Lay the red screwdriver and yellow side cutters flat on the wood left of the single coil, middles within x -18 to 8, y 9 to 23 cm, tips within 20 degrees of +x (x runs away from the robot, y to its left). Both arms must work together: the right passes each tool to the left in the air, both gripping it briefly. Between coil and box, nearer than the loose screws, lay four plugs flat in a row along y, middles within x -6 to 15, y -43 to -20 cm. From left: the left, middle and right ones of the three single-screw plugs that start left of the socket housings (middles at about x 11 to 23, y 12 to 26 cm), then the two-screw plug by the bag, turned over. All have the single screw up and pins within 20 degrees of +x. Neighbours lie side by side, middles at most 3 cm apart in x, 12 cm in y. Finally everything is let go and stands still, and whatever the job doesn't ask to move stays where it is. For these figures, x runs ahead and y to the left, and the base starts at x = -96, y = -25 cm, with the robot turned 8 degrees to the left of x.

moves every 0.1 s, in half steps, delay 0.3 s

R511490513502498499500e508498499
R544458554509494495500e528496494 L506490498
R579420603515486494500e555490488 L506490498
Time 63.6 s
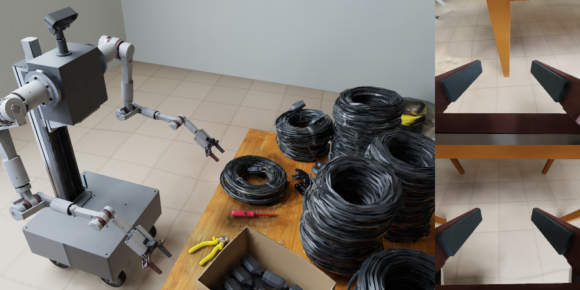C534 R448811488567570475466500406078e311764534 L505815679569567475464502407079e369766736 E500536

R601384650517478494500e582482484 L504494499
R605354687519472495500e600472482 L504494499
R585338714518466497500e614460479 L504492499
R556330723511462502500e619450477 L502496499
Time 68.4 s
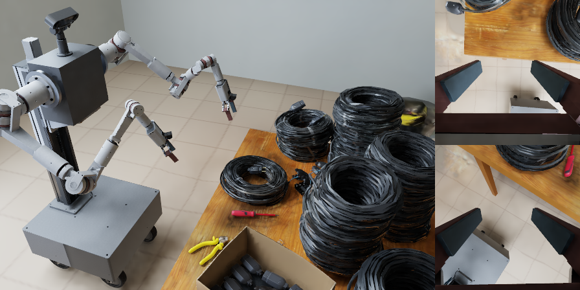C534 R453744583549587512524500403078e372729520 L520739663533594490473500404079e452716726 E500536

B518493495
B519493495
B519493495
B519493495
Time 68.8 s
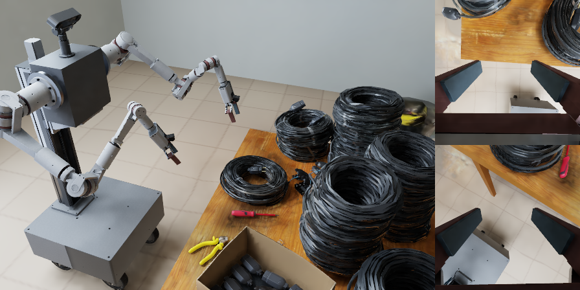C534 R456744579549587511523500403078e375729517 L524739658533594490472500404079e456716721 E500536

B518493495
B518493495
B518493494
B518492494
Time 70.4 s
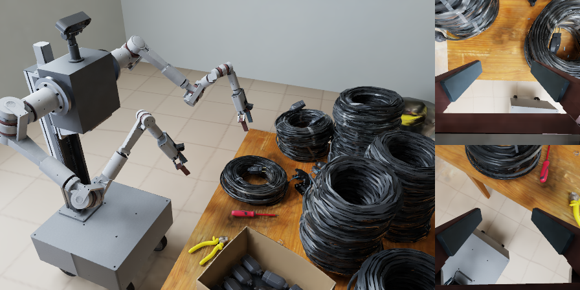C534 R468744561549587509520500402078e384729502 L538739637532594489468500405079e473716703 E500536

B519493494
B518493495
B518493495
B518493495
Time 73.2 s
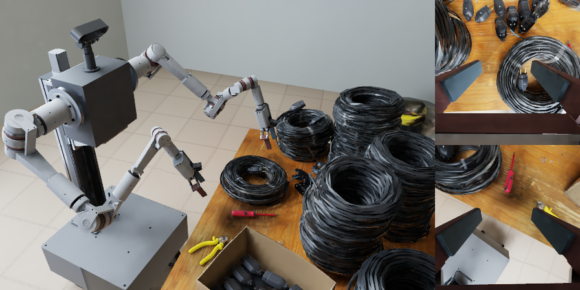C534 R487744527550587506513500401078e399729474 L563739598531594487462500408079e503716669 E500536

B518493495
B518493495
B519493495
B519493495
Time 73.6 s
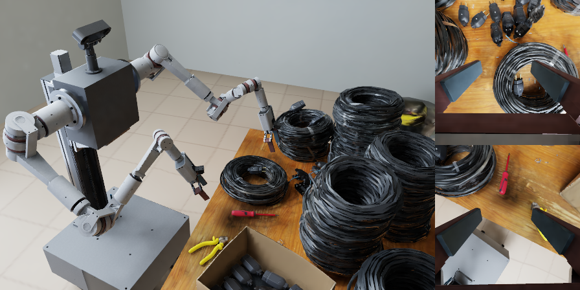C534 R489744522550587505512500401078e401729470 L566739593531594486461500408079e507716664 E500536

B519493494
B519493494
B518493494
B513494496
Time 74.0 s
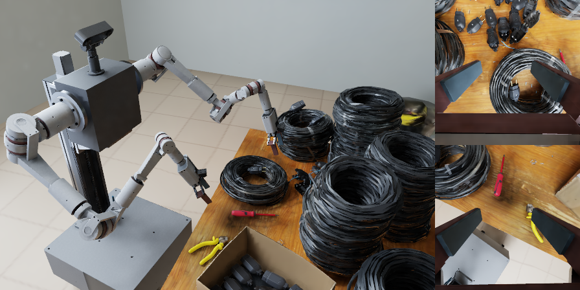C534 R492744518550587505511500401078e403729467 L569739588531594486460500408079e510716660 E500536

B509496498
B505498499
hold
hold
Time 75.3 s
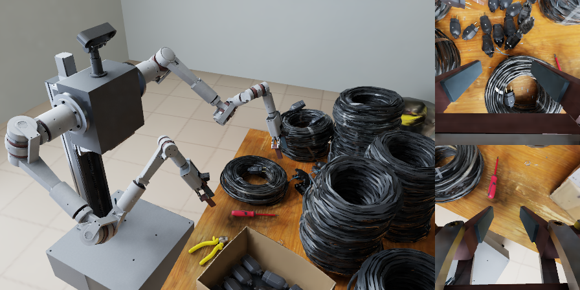C534 R494744513550587504510500400045e405729464 L572739582531594486459500409079e514716654 E500536

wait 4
R514508508503502501500e505504513
R550532527505508502500e514514550
R582566553504514503500e521524591
R588594575502516503500e522530621
R574606583499514507500e514528627
R549598576497508506500e508520612
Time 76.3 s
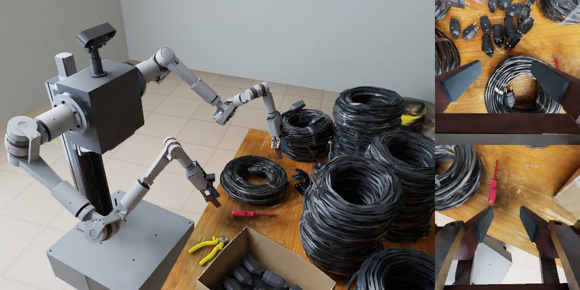C534 R504750517550586503503502400045e407731473 L572739581531594486459500409079e514716654 E500536

R524566555497504504500e502512572
R506528527e500504530
R499506507
hold
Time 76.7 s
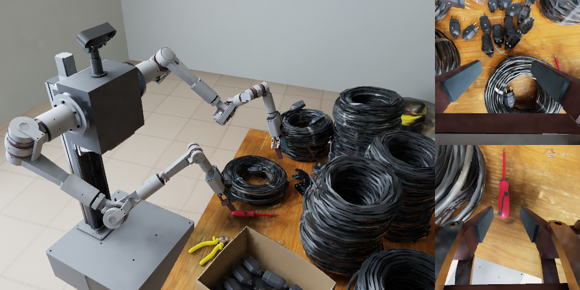C534 R515770532547588498496500400045e410735492 L572739581531594486459500409079e514716654 E500536

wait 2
R510516497e501500502
R527548492e499502503
R529556491e498502505
R510530494e499500503
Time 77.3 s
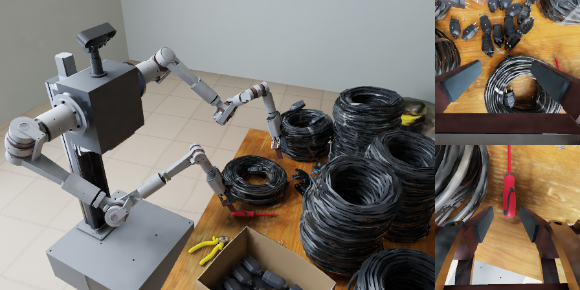C534 R517771532547588498496500400045e409736495 L572739581531594486459500409079e514716654 E500536

R500506500
hold
hold
hold
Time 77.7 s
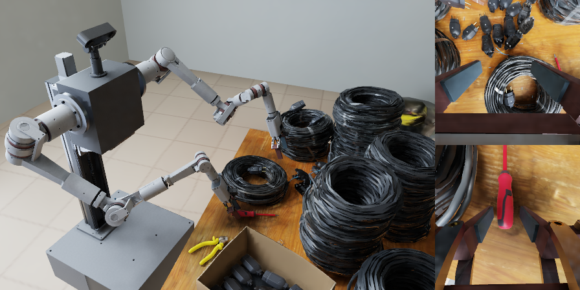C534 R521778530547588498495500400045e409736495 L572739581531594486459500409079e514716654 E500536

R500502500500500500460
R500500500500500500460
R500500500500500500466
R500500500500500500474
R500500500500500500474
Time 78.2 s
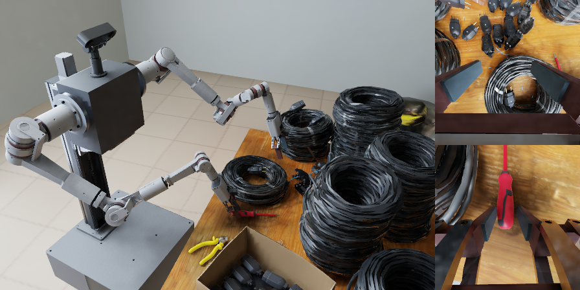C534 R521778530547588498495500400028e409736495 L572739581531594486459500409079e514716654 E500536

R500500500500500500474
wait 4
R500480496501496502490e505492493
R494432485501484502490e517478472
R486378476503472501490e526464451
R478348469501464497490e529452440
R474354469500464496490e526454444
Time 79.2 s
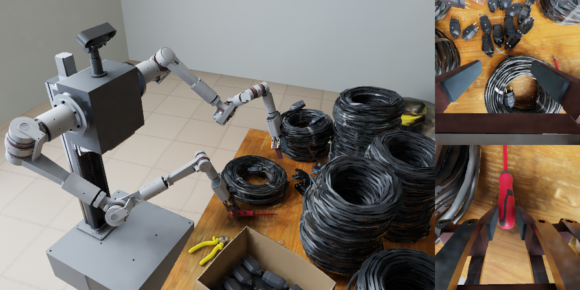C534 R520775531546589500499500400028e410735493 L572739581531594486459500409079e514716654 E500536

R480402477498476497490e516466463
R493458488499492498490e507486484
R498490497
hold
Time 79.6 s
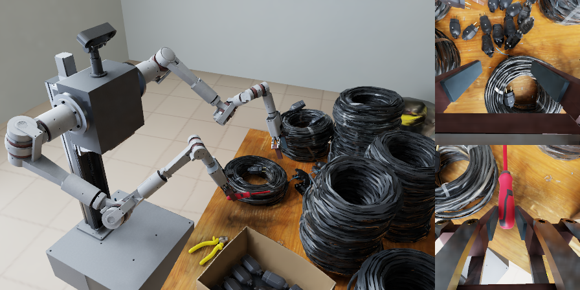C534 R515747525545588511523501403028e415727484 L572739581531594486459500409079e514716654 E500536

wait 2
L498500492499498503500e500498496
L488504475497492506500e499494478
L474508450495486512500e497492458
L459510427494480517500e496486436
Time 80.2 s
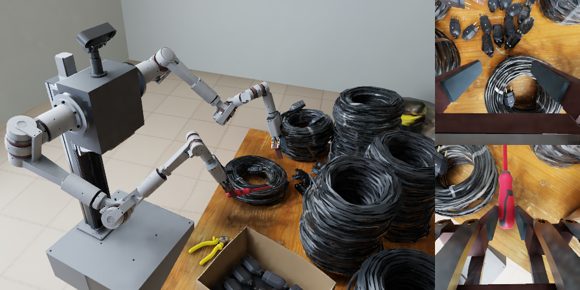C534 R514744524546588512525500403028e416725482 L572740581530594486460499408079e514716652 E500536

L447506408496474521500e495478421
L433502396497472523500e490470407
L421496391498470522500e484464401
L412492391501468522500e480458399
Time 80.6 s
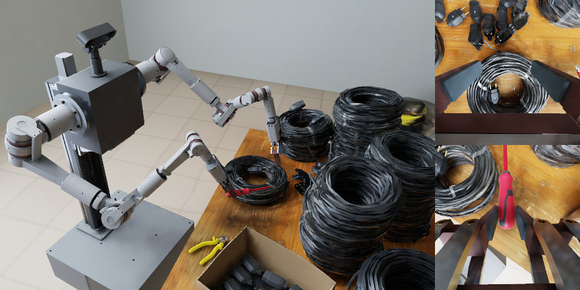C534 R514744524546588512525500403028e416725482 L564742568521597487476492403079e513713641 E500536

L408486393505468520500e476452399
L407482403507468517500e470450405
L409478416508470514500e467452413
L417478429508474510500e467456425
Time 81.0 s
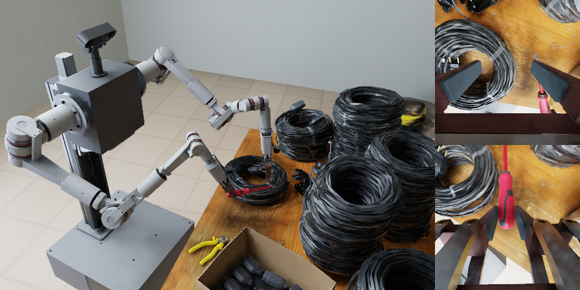C534 R514744524546588512525500403028e416725482 L547741546507599491503491400079e509705622 E500536

L430480445508480507500e470462439
L446484461507486505500e477468455
L468490476504490503500e485482474
L488496491e494494490
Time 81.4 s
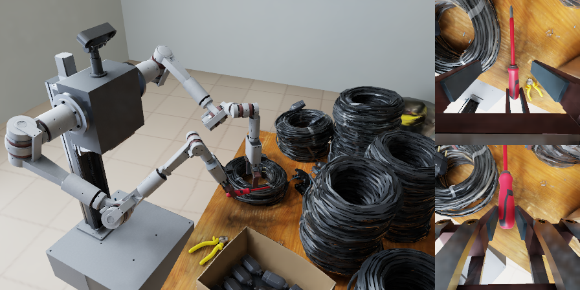C534 R514744524546588512525500403028e416725482 L529737531500600498524498403079e504697607 E500536

hold
hold
hold
hold
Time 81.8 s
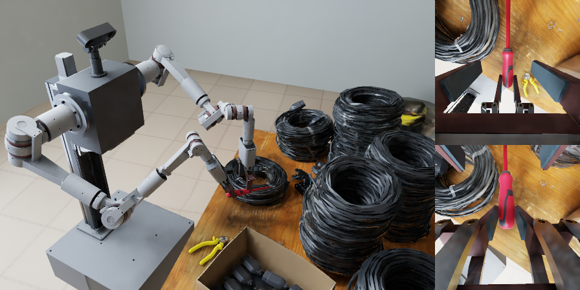C534 R514744524546588512525500403028e416725482 L525736528499600500528500404079e501694602 E500536

L502522499e500512504
L506562499e497534511
L505572502e496540514
L502540503e498522508
L499510503
hold
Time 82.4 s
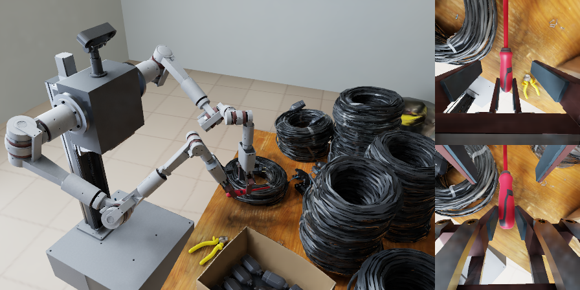C534 R514744524546588512525500403028e416725482 L525745528499600500528500404079e501697603 E500536

hold
hold
hold
L500500500500500500460
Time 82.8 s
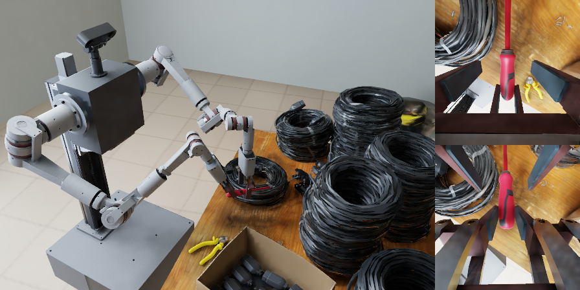C534 R514744524546588512525500403028e416725482 L525747528498600500528500404079e500699604 E500536

L500500500500500500460
L500500500500500500460
L500500500500500500460
L500500500500500500467
L500500500500500500477
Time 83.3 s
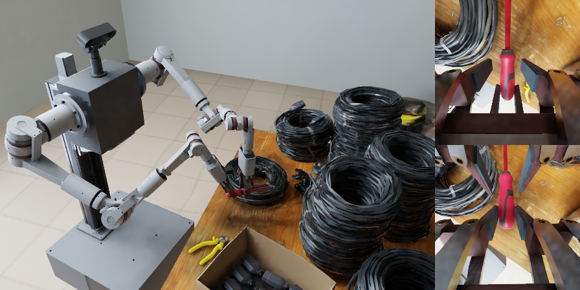C534 R514744524546588512525500403028e416725482 L525747528498600500528500404034e500699604 E500536

L500500500500500500477
L500500500500500500477
hold
hold
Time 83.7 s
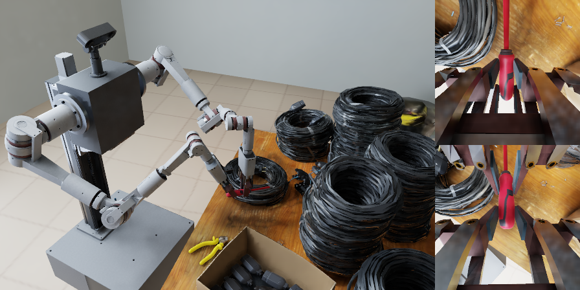C534 R514744524545588512526500403028e416725482 L525747528498600500528500404024e500699604 E500536

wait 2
R502500499500500500540
R500500500500500500540
R501500502500500500540
R501500502500500500529
R500500500500500500514
R500500500500500500507
hold
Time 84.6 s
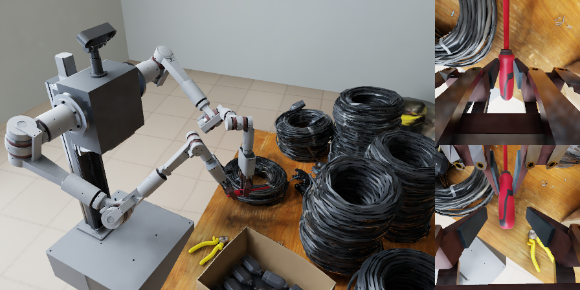C534 R514744524545588512526500403071e416725482 L525747528498600500528500404024e500699604 E500536

hold
hold
hold
hold
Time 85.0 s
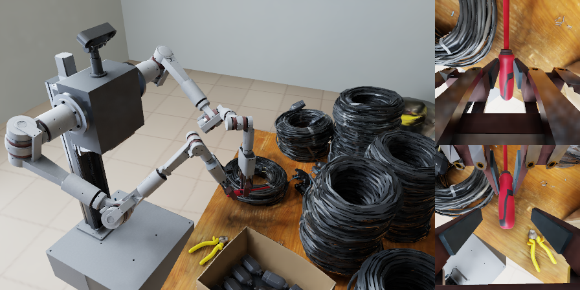C534 R514744524545588512526500403077e416725484 L525747528498600500528500404024e500699604 E500536

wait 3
R493480499499498498500e502502512
R475436496e507502544
R458412494e511498569
R461430496504502500500e510498559
R482470501e504498528
R498494501
hold
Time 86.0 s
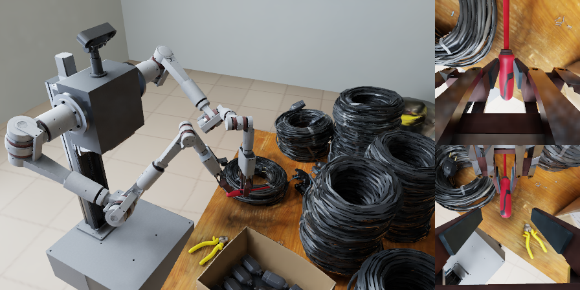C534 R507730522546588512525500403077e417725491 L525747528498600500528500404024e500699604 E500536

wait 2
L509502511498502501490e506504510
L528510542497508504490e521516538
L551520584496516509490e539530574
L569524624494520510490e553542610
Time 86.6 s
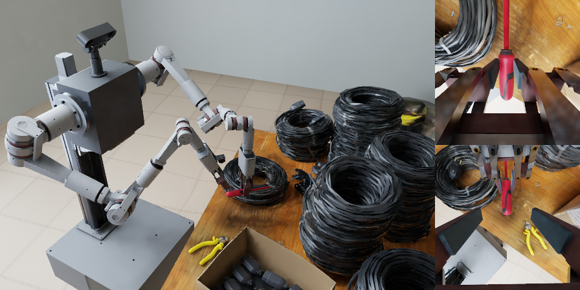C534 R507730522546588513525501403077e417725493 L526746528499600499527500404024e502701607 E500536

L580522659492524507490e555546643
L581518684491530505490e552542666
L573508698492532502490e540532677
L559496698494532497490e528518675
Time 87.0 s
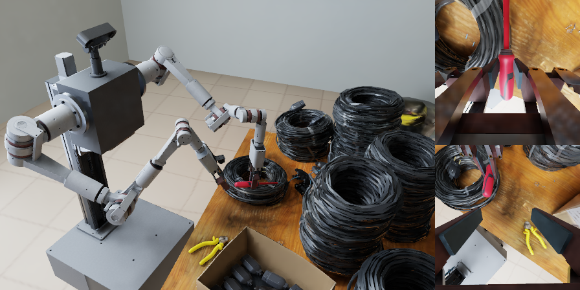C534 R506730522546588512525501403077e417725493 L539750551493600495510496401024e510707626 E500536

L542488688497532495490e515506664
L525484663501528493490e506496641
L515482625502522492490e499492608
L508488576502514495490e497492564
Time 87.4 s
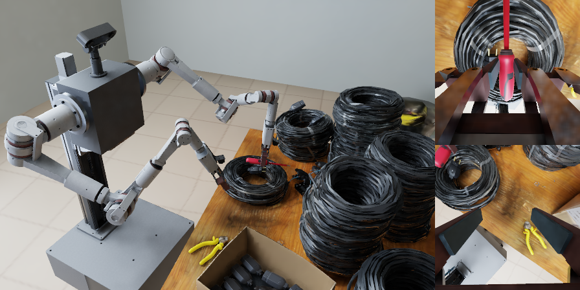C534 R506730522546588512525501403077e417725493 L550750586491599492487491401024e517712656 E500536

L502496529e498496524
L500500504
hold
hold
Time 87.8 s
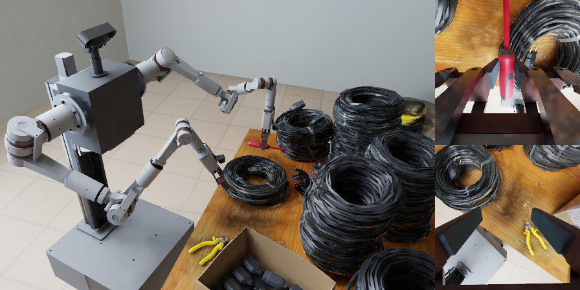C534 R507730523546588513525501403077e417725493 L553747610495600494474493404024e517711677 E500536

hold
L503520521500502500490e492508523
L508566576500510500490e470524578
L511610638503518496490e446530638
L506620673508524493490e431518663
L498596667512526493490e435496645
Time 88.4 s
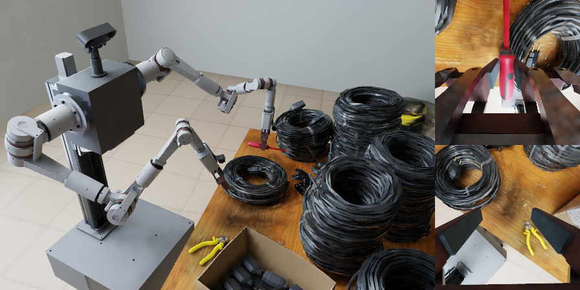C534 R506730522546588512525501403077e417725493 L554753614495600493469492405024e513712686 E500536

L496558615510518494490e455486595
L498522549505508497490e481492540
L497504511
hold
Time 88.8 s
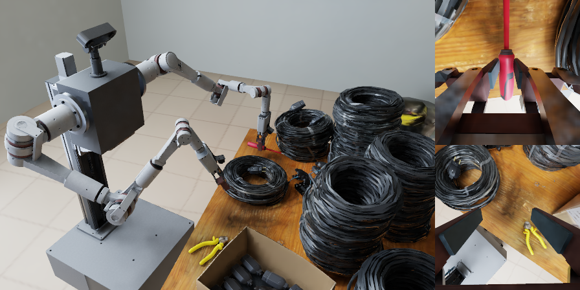C534 R507730522546588512525501403077e417725493 L554773646499600500453499412024e504715709 E500536

hold
hold
hold
L502514499e497506499
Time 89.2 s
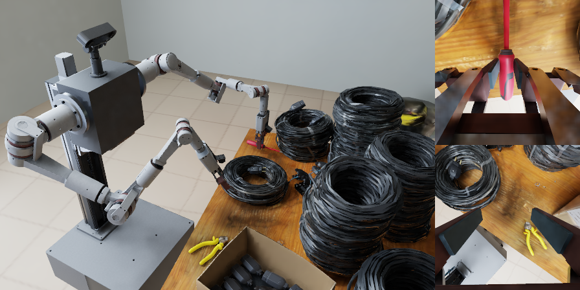C534 R507730523546588513525501403077e418725493 L554773647499600500452500412024e501714713 E500536

L502540499e490516499
L497544499e488518500
L496524500e494508501
L497506499
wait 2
